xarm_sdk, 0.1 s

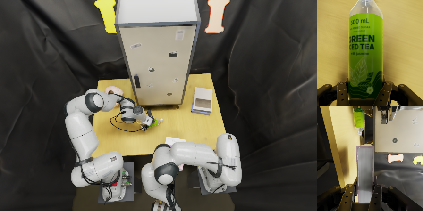R 36 -64 110, 96 -27 -3, 3 0 100, 31. L 397 129 23, 3 -5 -100, -95 -31 -2, 58. Camera -134 17 1418, 46 -2 -89, -7 -100 -2
right.set_servo_cartesian([36.2, -63.5, 110.4, 91.5, 0.3, 74.3])
right.set_gripper_position(294)
left.set_servo_cartesian([397.4, 128.9, 22.9, -179.1, -3.4, -72.0])
left.set_gripper_position(553)

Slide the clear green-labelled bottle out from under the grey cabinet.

right.set_servo_cartesian([36.3, -63.3, 110.4, 91.5, 0.3, 74.3])
right.set_gripper_position(2)
left.set_servo_cartesian([394.7, 143.5, 24.5, -178.4, -4.4, -86.8])
left.set_gripper_position(549)
